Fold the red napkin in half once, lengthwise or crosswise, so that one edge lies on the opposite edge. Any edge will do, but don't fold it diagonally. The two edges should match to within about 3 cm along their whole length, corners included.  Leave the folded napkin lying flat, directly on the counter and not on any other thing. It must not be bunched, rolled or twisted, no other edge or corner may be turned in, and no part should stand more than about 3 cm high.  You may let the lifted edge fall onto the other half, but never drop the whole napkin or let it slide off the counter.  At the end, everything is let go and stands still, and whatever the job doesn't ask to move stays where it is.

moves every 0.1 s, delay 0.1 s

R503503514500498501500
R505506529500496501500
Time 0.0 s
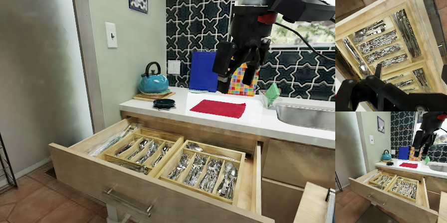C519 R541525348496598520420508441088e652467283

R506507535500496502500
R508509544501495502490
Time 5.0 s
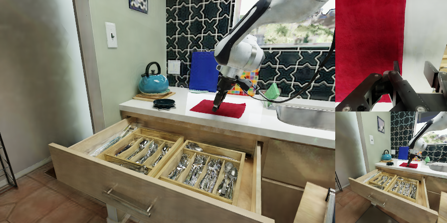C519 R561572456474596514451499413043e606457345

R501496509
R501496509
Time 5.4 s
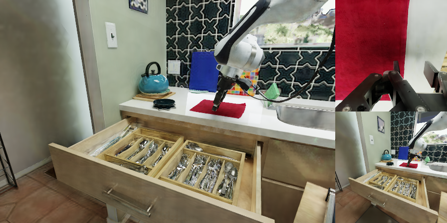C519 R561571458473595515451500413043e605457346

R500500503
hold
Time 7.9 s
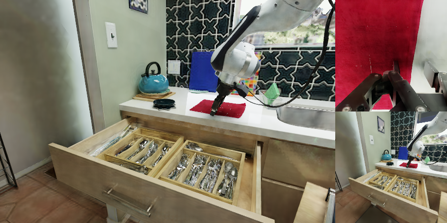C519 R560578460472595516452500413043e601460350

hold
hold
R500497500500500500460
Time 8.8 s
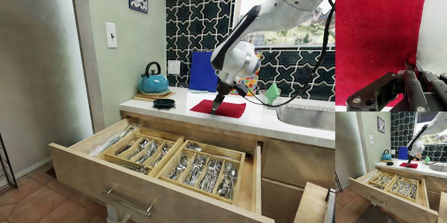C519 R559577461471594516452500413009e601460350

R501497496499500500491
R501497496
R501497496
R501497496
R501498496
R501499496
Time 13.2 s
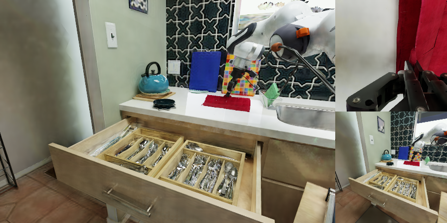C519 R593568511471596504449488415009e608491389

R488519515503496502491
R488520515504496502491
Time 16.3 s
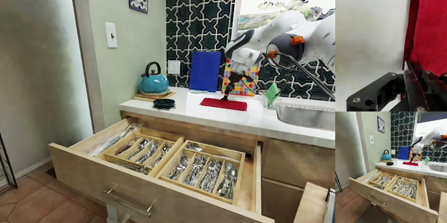C519 R590573515468595506452489413009e608497392

R499501500500500499521
R500500501500500499519
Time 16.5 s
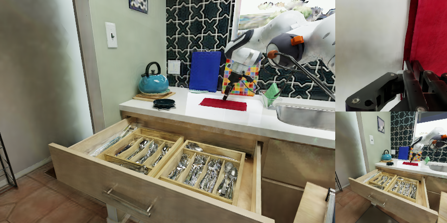C519 R590574515468595506452489413016e608497392

R501500501500500499509
R502500501
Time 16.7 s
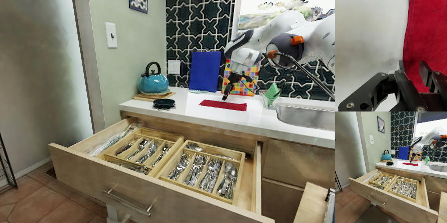C519 R589574515468595506452489413030e607497392

R502500501
R502500501
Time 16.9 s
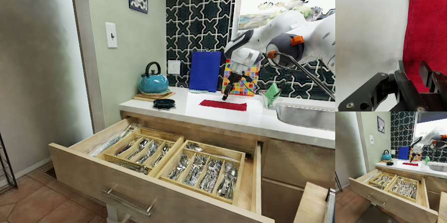C519 R589574515468595506452489413030e607497392

hold
hold
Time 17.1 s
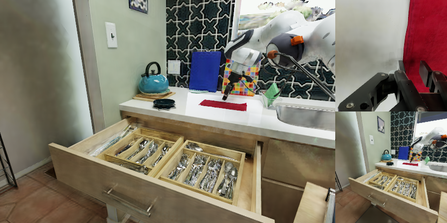C519 R590574515468595506452489413030e607497392

hold
hold
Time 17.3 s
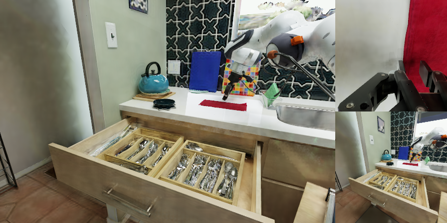C519 R590574515468595506452489413030e607497392

R502488500500500500512
R504477499500500500512
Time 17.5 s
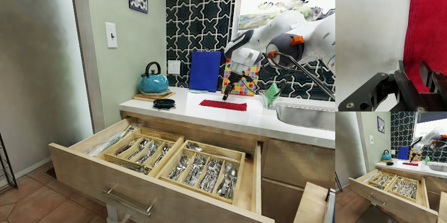C519 R590574515469595506452489413031e607496391

R509460493500500500528
R514447487501500500518
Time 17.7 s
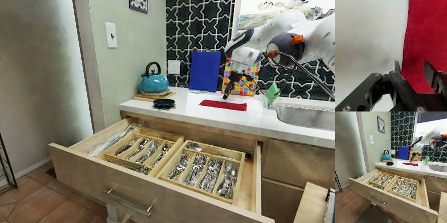C519 R590571514469595506452490413042e608495391

R519442478503501500528
R522444468504501499518
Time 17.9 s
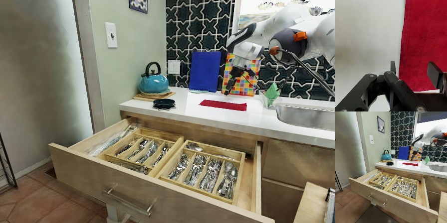C519 R593563514470595507452491413058e608492389

R524450458504500499518
R523455452505499498509
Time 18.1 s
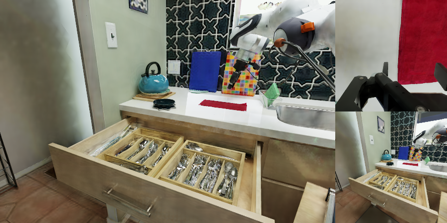C519 R597554511471595509451493413072e609485385

R520462453506499499515
R518467455506498499507
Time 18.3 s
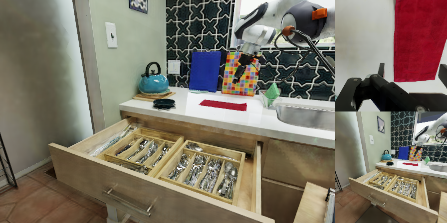C519 R601546506473596511450496413081e610478379

R511481466505498500506
R505492478504498500500
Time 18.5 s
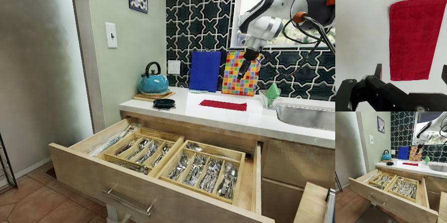C519 R604541500474596512450498413088e610471372

R500502489503498500500
R498506497503498500500
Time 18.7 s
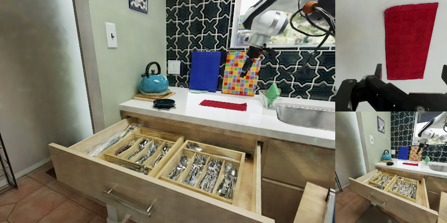C519 R605538496473596513450498413088e611468368

R498507501503498500500
R499504503503498500500
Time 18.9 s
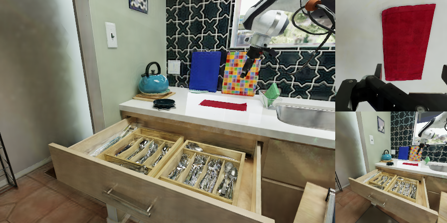C519 R605539495473596513450498413088e611467367

R499501502
R499498501
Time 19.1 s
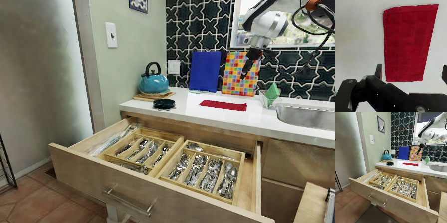C519 R605540495474596514451499413088e611467367

R499497501
R499497500
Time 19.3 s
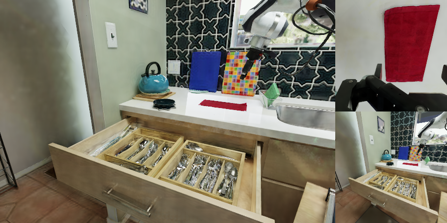C519 R605540496474595514452500412088e611467367

hold
hold
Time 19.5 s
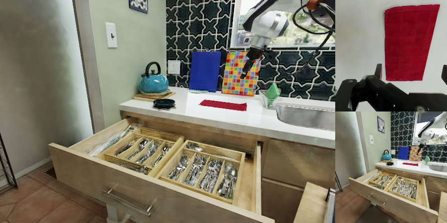C519 R605540495474595515452500412088e611467366

hold
R499501501
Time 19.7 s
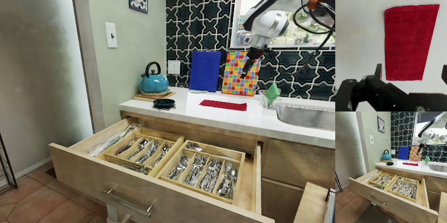C519 R605539495473595515452500412088e611466366

R499501501
R499501501
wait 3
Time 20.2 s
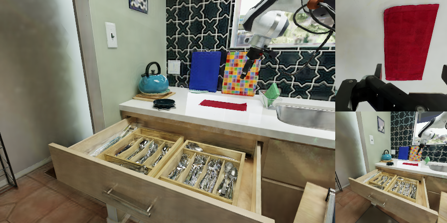C519 R605540495473595515452500412088e611466366

hold
hold
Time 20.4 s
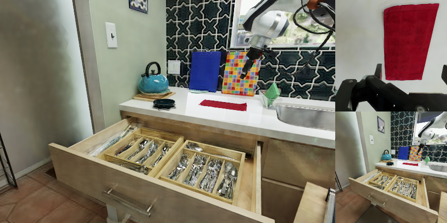C519 R605540495473595515452500412088e611466366

hold
hold
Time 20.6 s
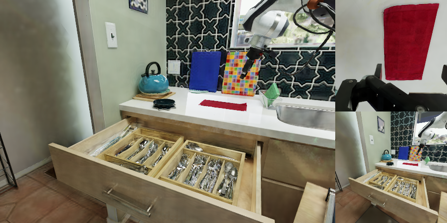C519 R604540495473595515452500412088e611466366

hold
hold
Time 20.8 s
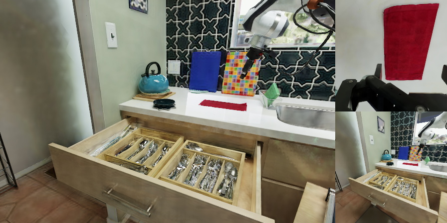C519 R604540495473595515452500412088e611466366

hold
hold
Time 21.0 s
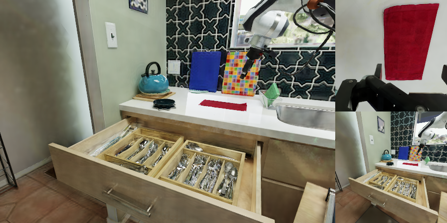C519 R605540495473595515452500412088e611466366

hold
hold
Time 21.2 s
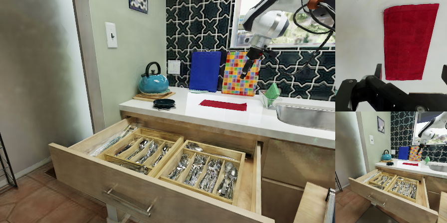C519 R605540495473595515452500412088e611466366

done
